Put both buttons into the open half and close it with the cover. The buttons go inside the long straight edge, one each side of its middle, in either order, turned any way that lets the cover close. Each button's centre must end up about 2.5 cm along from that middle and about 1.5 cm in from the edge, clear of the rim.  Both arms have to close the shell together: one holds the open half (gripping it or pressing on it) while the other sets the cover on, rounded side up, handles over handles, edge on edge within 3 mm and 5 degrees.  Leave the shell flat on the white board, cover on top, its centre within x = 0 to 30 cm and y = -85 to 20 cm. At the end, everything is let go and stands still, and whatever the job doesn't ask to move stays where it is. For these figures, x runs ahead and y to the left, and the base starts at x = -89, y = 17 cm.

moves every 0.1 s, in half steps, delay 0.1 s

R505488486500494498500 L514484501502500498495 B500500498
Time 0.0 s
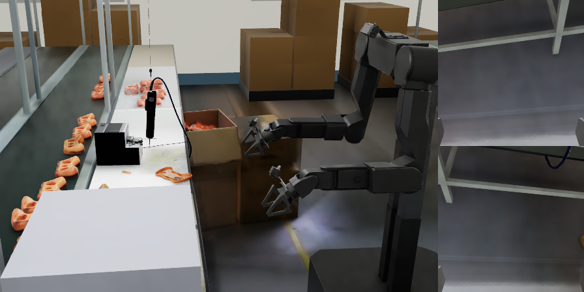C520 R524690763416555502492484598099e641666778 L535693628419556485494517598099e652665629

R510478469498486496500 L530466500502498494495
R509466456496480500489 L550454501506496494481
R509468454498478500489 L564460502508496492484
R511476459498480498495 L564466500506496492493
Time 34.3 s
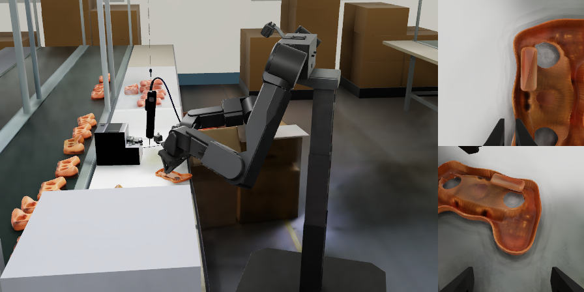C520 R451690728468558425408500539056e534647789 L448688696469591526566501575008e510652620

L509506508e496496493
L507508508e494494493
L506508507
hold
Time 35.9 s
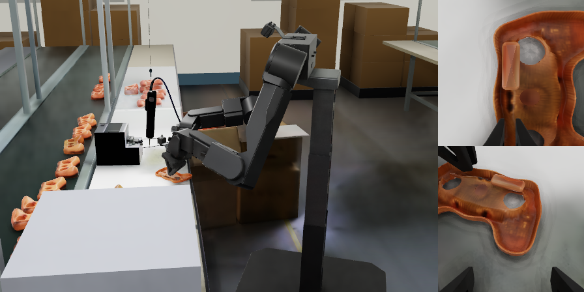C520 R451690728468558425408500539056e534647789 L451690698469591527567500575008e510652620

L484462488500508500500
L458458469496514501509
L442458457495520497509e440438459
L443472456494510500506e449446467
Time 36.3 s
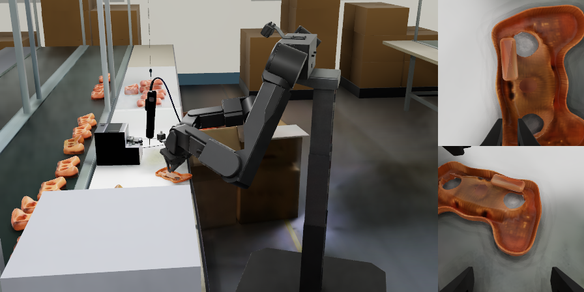C520 R451690728468558425408500539056e534647789 L450685696477592530574497567013e506648616

L443488446488510501511
L457502454490520495510
L451504454488518495506
L433494442487516498500e451438481
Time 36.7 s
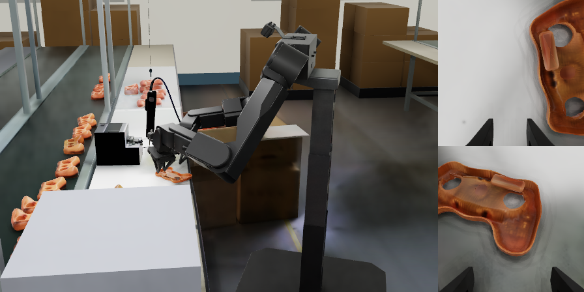C520 R451690728468558425408500539056e534647789 L442683687483594528582499557025e498638610

L439500441488518495500e452436485
L442504438487516498500
L464506463493504498500
L473510472493504498500
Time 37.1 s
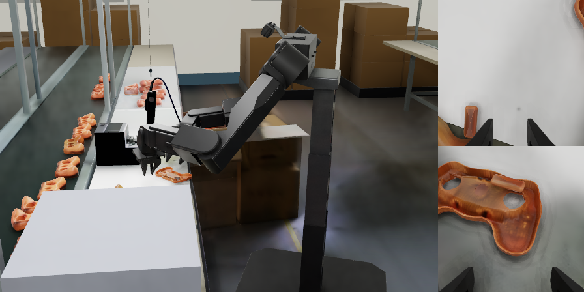C520 R451690728468558425408500539056e534647789 L432682677488596524589500545025e490627608

L477510480495512497500
L467506474493508498500
L469502478496504499500e474472505
L477504484496504499500e478476504
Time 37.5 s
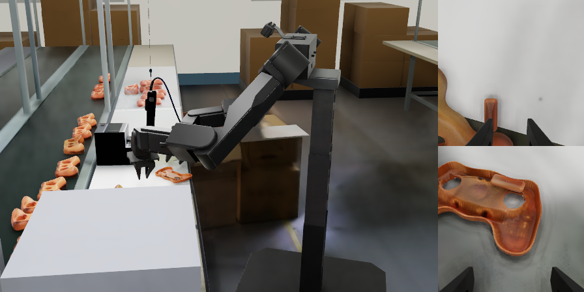C520 R451690728468558425408500539056e534647789 L428684673491597522592500539025e487624609

L485502484494502500500
L488506489
L491510492498502501500
L491514492
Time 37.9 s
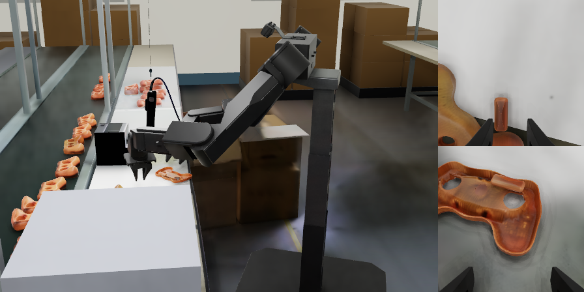C520 R451690728468558425408500539056e534647789 L426685672493597521593499536025e485622609

L486514489496502501500
L486508496
L489502497
L492500500
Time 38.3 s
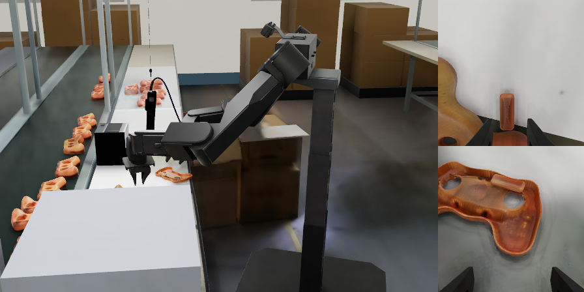C520 R451690728468558425408500539056e534647789 L425687669493598520593499536025e484621609

L492498502
L492498502
L492498502
L492498502
L495498504
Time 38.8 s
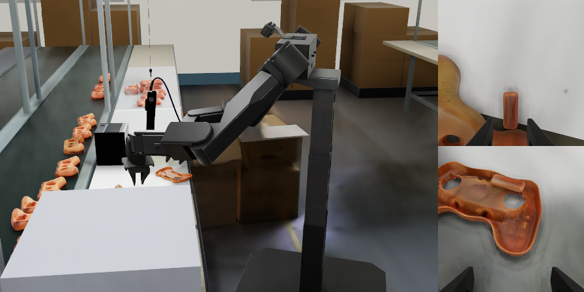C520 R451690728468558425408500539056e534647789 L424687668492598519593500536025e484621609

L499500504
L501502504
L501502504
hold
hold
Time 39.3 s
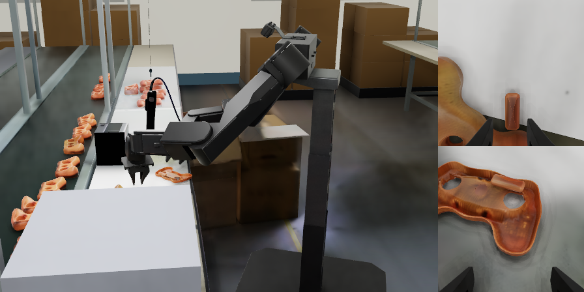C520 R451690728468558425408500539056e534647789 L424687669492598519593501536025e484621610

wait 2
L501512502499500498509
L502522506499500498509
L504532507499500498505
L506536505
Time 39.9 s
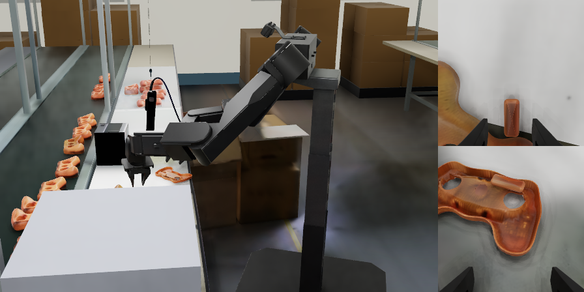C520 R451690728468558425408500539056e534647789 L424689670492598519593501536033e483622611

L508536498
L508536493
L512530492
L519530492
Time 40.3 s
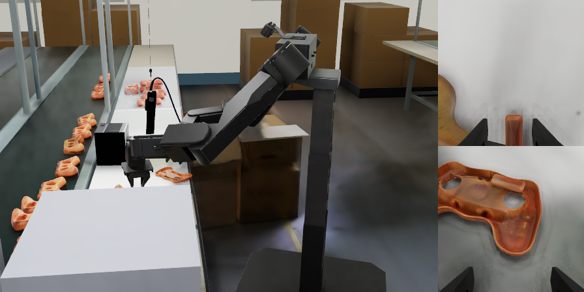C520 R451690728468558425408500539056e534647789 L423693671491598520593501536033e483623613

L519528492
L519528492
L515520494498498499495
L513516496499498496495
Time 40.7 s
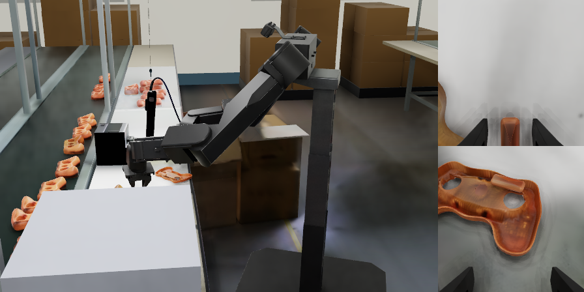C520 R451690728468558425408500539056e534647789 L424696670491598519593502536032e483624613

L516514499499500496490
L513512500499500498490
L515512500501500498490
L514514498501500496490
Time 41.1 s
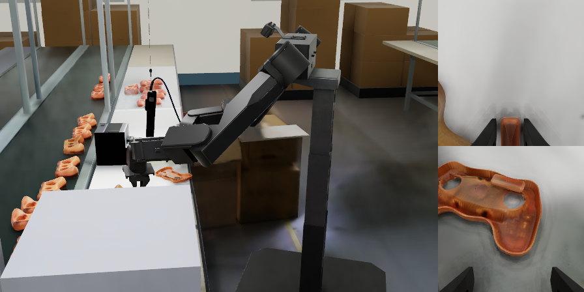C520 R451690728468558425408500539056e534647789 L424696670491598519593502536018e483624613

L511514495501500496492
L509512495
L508512493
L508512493
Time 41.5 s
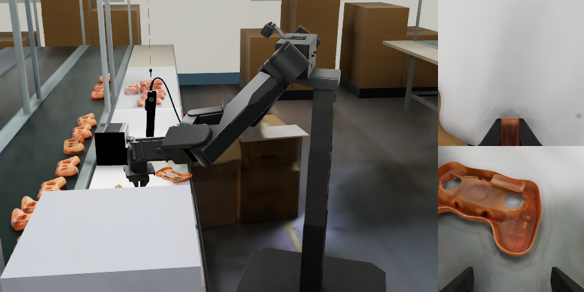C520 R451690728468558425408500539056e534647789 L425696670492598519594501535013e484624613

L505506494499498498505
L503500495
L495486497
L487474500
L490462507501496502500
L496452514503492503500
L514444540506488505500
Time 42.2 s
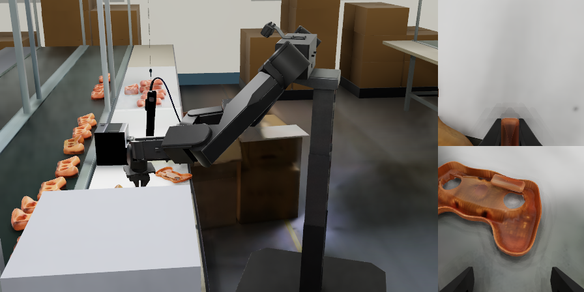C520 R451690728468558425408500539056e534647789 L426693671494598517592500538013e484624613

L532448551505482503500
L536470544504490501500
L541482548504490501500
L540480553503480503500
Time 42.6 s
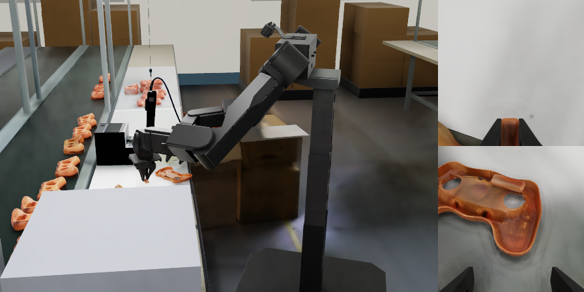C520 R451690728468558425408500539056e534647789 L430687677491598515587501549013e486627612

L554480572507484502500
L561486580507486502500e506526521
L554490570505482503500e500520523
L553494560501488502500
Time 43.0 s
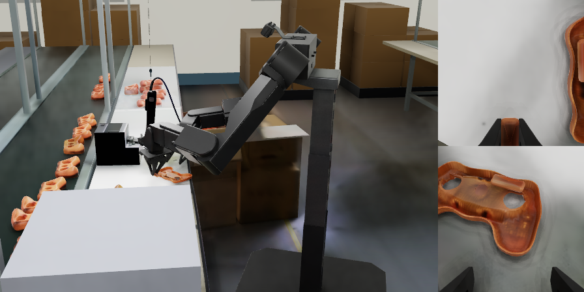C520 R451690728468558425408500539056e534647789 L439685688487598513575501567013e489633616

L536494546504494501500
L537506541504496499500
L530510525500492500500e493500510
L531512526502494499500e488494510
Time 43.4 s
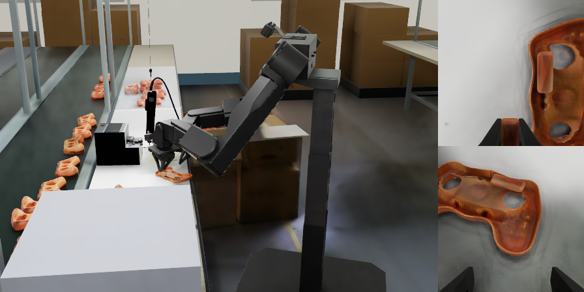C520 R451690728468558425408500539056e534647789 L445687695485598513568501573013e489636620

L528506523500500500500
L506490519503498503500
L503492518
L504500513e485486504
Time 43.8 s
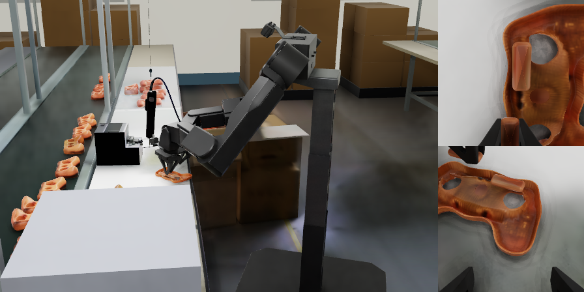C520 R451690728468558425408500539056e534647789 L449689697486598512567500574013e489636621

L504504507e484482501
L502504501
L495500497
L493498496
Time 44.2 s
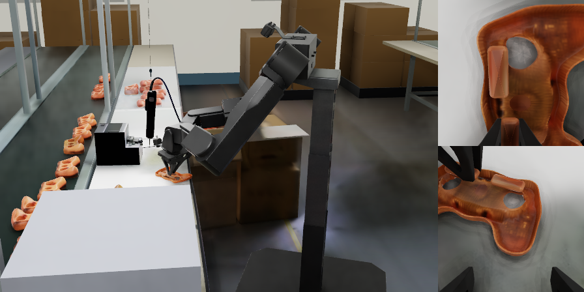C520 R451690728468558425408500539056e534647789 L451691700486598514568499573013e487635622

L494498495e489486497
L496498495e489486497
L491492492
L488488493
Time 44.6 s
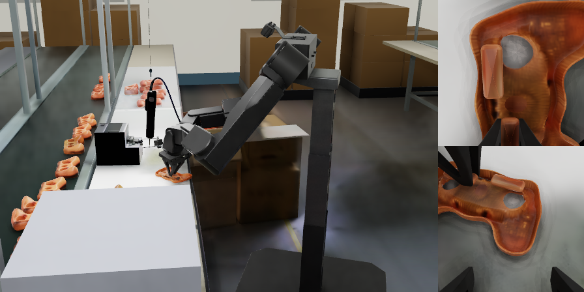C520 R451690728468558425408500539056e534647789 L452692701486598514568499573013e487634622

L488490495
L490492495
L495496497
hold
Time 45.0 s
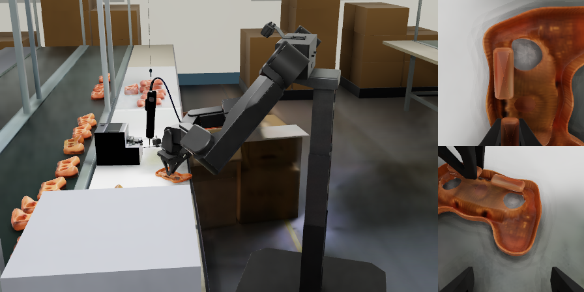C520 R451690728468558425408500539056e534647789 L450691700485598514568500573013e486634622

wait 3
L502502499499496498509
L503506497
L504508499
L504512499
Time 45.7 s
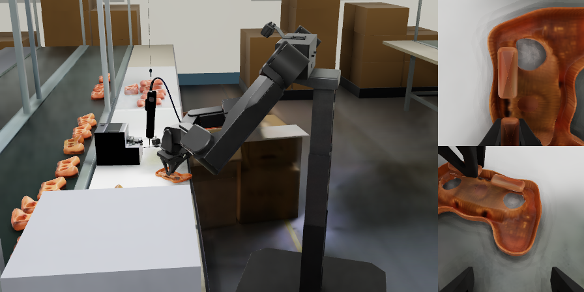C520 R451690728468558425408500539056e534647789 L450691699485598513567500574013e486633622

L506512498498498499514e492494502
L506510498498498499512e492494502
L501506496498500501507
L499504496
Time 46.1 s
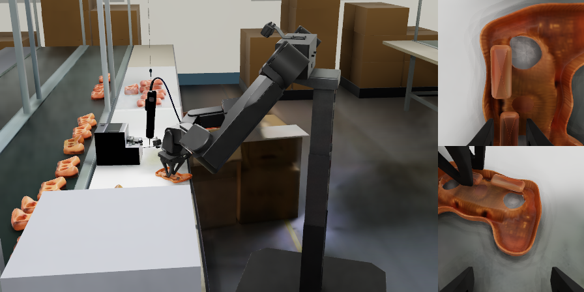C520 R451690728468558425408500539056e534647789 L451692700486598513567500574024e485633622

L501504496
L503506497
L499494498
L496482499
L494468502
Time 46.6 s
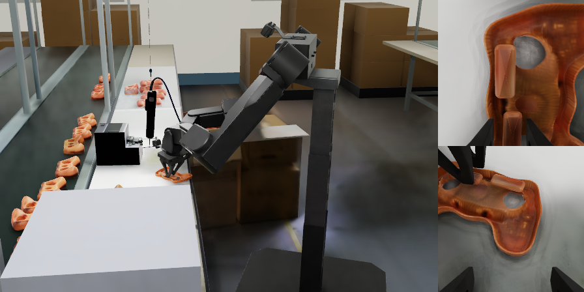C520 R451690728468558425408500539056e534647789 L451692699486598512566500575024e485632622

L491454505
L478448490506498507500e481462478
L464448471507494508500e486454465
L451460446503492512526
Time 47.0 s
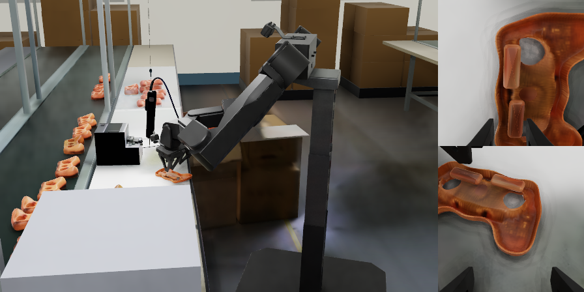C520 R451690728468558425408500539056e534647789 L447684696484598513564500577024e483628618

L456476450507490508526
L462482455506490507515
L461490451506490507527
L457496444506490507526
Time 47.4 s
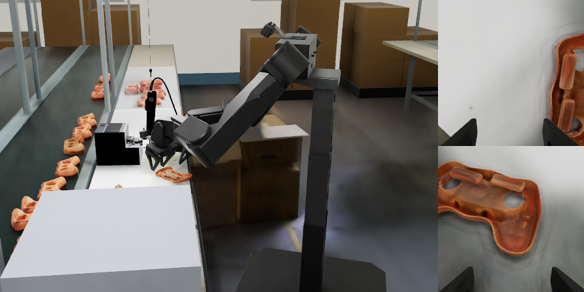C520 R451690728468558425408500539056e534647789 L439679688477596516560501580055e484622611

L459502439504488505514
L458508435504486505518
L460510441506486505517
L461512438503486503509
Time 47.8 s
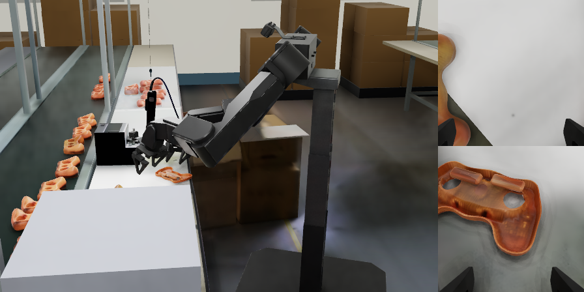C520 R451690728468558425408500539056e534647789 L430678677471594519555500584085e486619605

R496504495 L461514436503486503500
R495508489 L458516435504486505500
R496512485 L461518438502486506500
R492516479 L464524440501486504500
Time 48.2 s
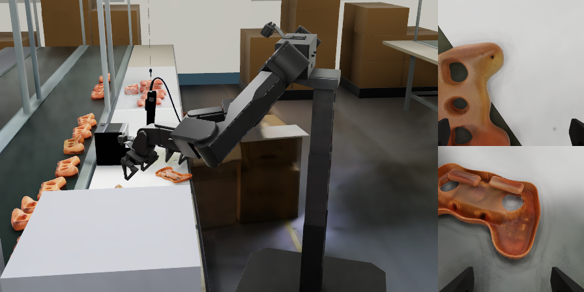C520 R451691727468558425408499539056e534647788 L421678667464591519548500588089e488618601

R489518476501502498500 L465528446504488505500
R487516477 L476534455502490501500
R489512478 L490540465499492498500
R493512490 L497528484
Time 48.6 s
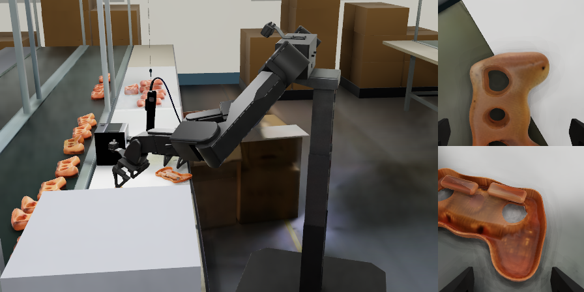C520 R449693722467557425408500540056e532648785 L414682658459589519542500591089e489618599

R492510494 L505518494
R496508499502500499495 L504510501
R498506499502498499495 L505510503
R498504499502498499495 L505508503
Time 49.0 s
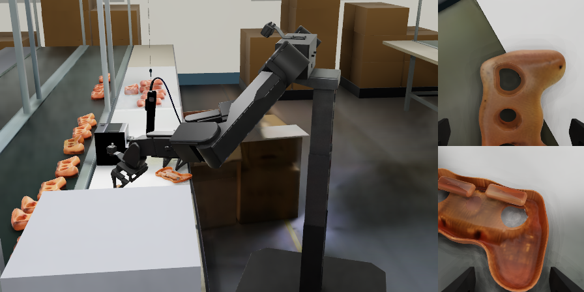C520 R448694721467557425408501540053e530647784 L413684656459590518541501591089e490618599

R496504501502500499495 L504508501
R498502501502500499495 L504506499
R498502501502500499495 L502504499
R498500499500500500495
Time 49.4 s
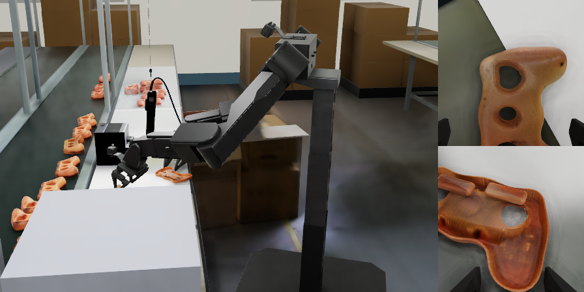C520 R448695721468558425408500540044e530647784 L414684656460590518541500591089e490618599

R498500499500500500495
R500500500500500500495
R500502500500500500495
R501502502500500500495
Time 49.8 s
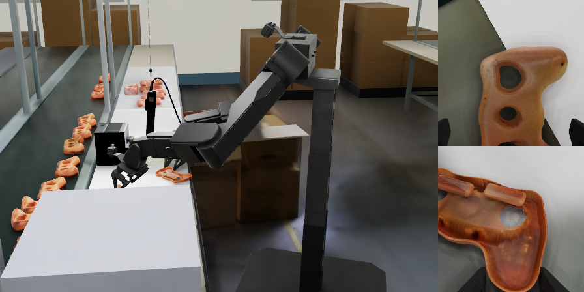C520 R448695721468558425408500540038e530647784 L414684656460590518541500591089e490618599

R501502502500500500495
R501502502500500500495
R501502502500500500495
R501500504502504499509
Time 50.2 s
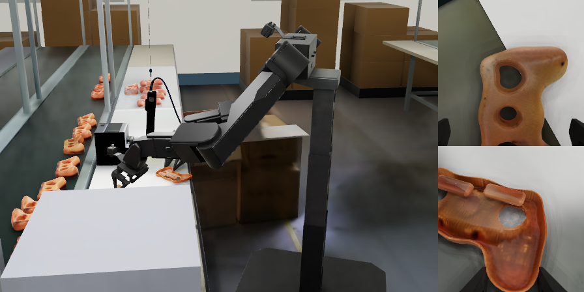C520 R448695721468558425408501540036e530647783 L414684656460590518541500591089e490618599

R504498505502508499500
R507498504498512501500
R515500502496514501500
R517498501496514501500
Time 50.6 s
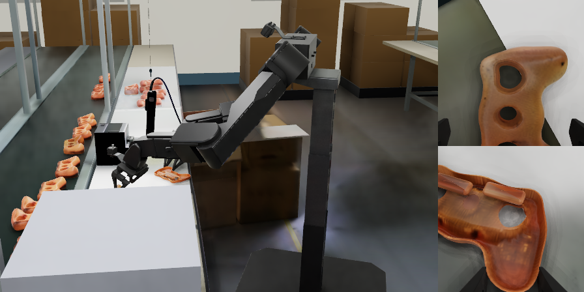C520 R448695721463559428411500546037e533649783 L414684656460590518541500591089e490618599

R516498506498516501500
R515498510498520501500
R520498511496522501500
R522498510496524501500
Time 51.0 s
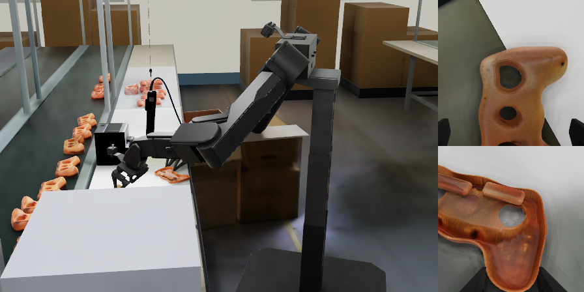C520 R449695722455559433417499555037e540654781 L414684656460590518541500591089e490618599

R522498510498526501500
R525498507498528501500
R526498505496528501500
R527498500496530501500
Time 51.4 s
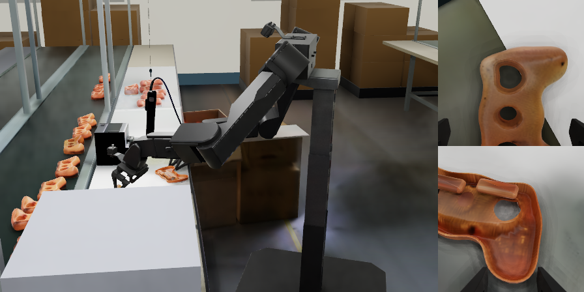C520 R451695724443559443429499570036e550660778 L414684656460590518541500591089e490618599

R527498498498532499500
R530498495496532499500
R530498495496532499500
R529498494496534499500
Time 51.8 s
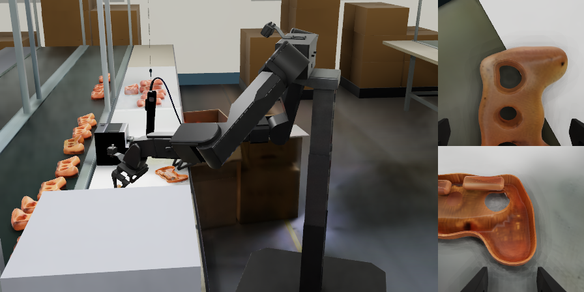C520 R455695725429558460450499586036e562666768 L414684656460590518541500591089e490618599

R527498494498534499500
R527498492496532499500
R525498493496530499495
R523498493496528499495e531506464
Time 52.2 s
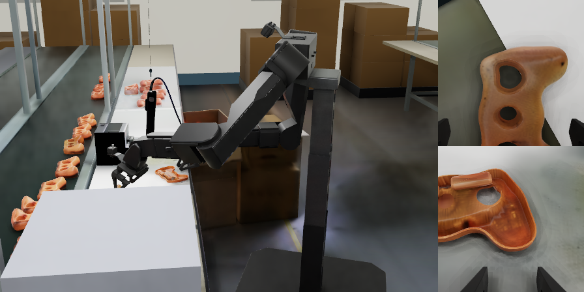C520 R457695725422558475468498595034e569668759 L414684656460590518541500591089e490618599

R522498496496526499495e525504472
R518496491498520501495
R518498491498520499495
R516498485496518499495e510502478
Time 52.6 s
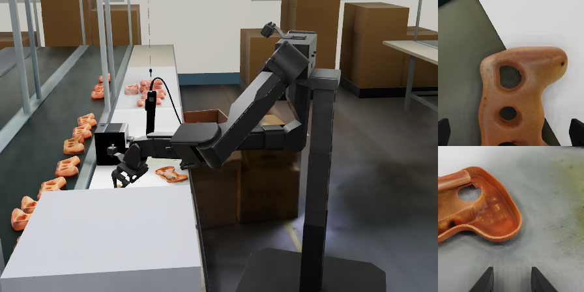C520 R459695726419558491487498599026e573669752 L414684656460590518541500591089e490618599

R516498489496518499495e506502492
R515498487498512499495
R515502494498510499495
R514506492498510499495
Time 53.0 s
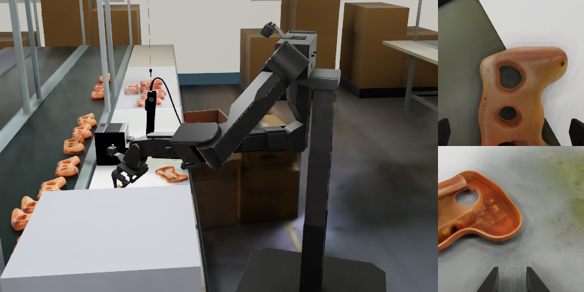C520 R460694725418557501500499600018e573669749 L414684656460590518541500591089e490618599

R514506490498510499495e499500502
R512506490497506497495e497500511
R510510491
R505510511
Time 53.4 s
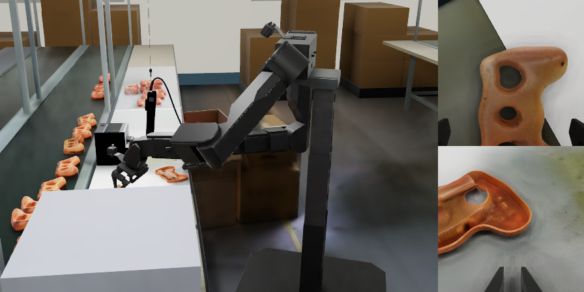C520 R462693722418557503504501600011e573669747 L414684656460590518541500591089e490618599

R506510513
R505508511
R502506508
R501502504
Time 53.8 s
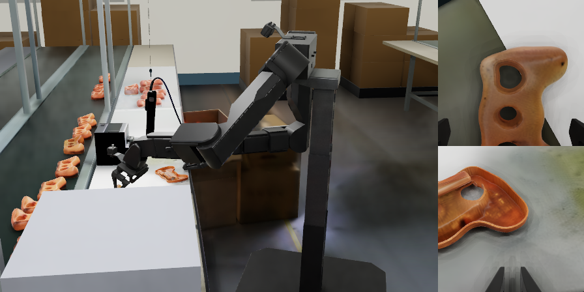C520 R462694723418558503504500600011e573669748 L414684656460590518541500591089e490618599

hold
hold
R501494502
R501484502
R497470503501494502505
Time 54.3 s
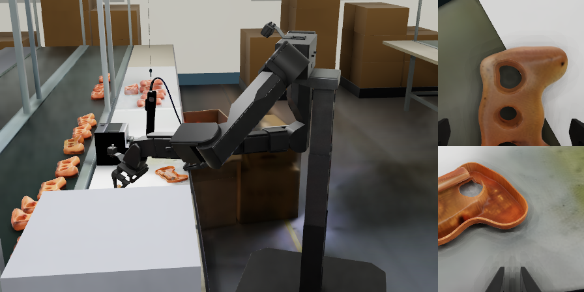C520 R463695723419559503504500600011e573669749 L414684656460590518541500591089e490618599

R495458506499488504505e484498553
R488454516500480506515e478496581
R484452517505468509513
R486462517502468508520
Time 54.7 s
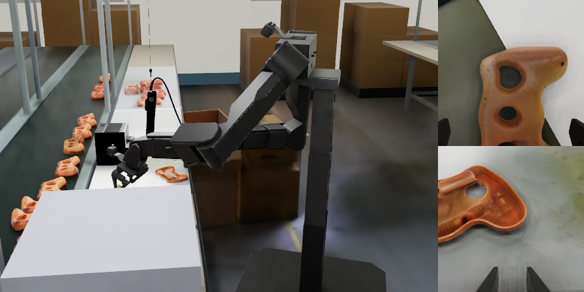C520 R463691725421560493492501600023e571668759 L414684656460590518541500591089e490618599

R489470514502466506514
R488478516502464506520
R487480518502466506514
R487488518504466505511
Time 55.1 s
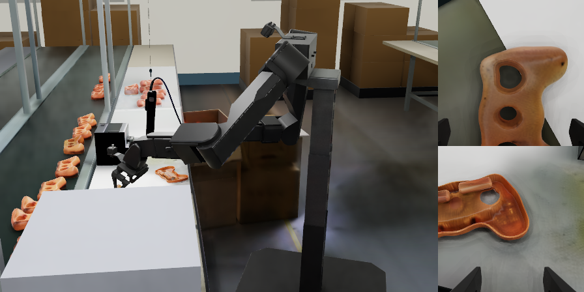C520 R461688727424559472467502594048e567665774 L414684656460590518541500591089e490618599

R487494514503466503505
R489508518504468501500
R489512518504466501500
R489516518504466499500
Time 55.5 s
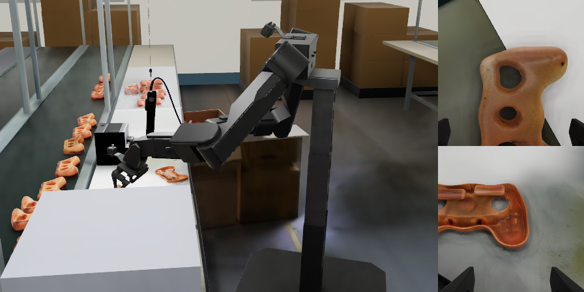C520 R459686729432557453443500582055e561659787 L414684656460590518541500591089e490618599

R485516521504468499500
R486520515503472497500
R486522510503474497500
R489522499501486498500
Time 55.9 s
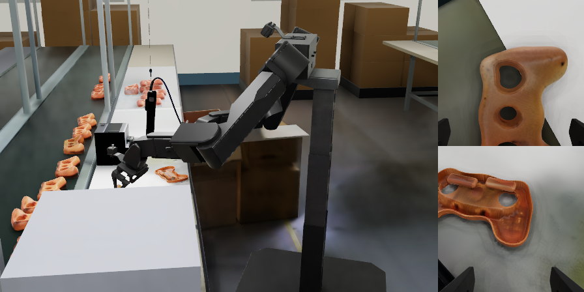C520 R457687731447557437423499564055e552652795 L414684656460590518541500591089e490618599

R489520499
R496518487
R494514481
R491510478
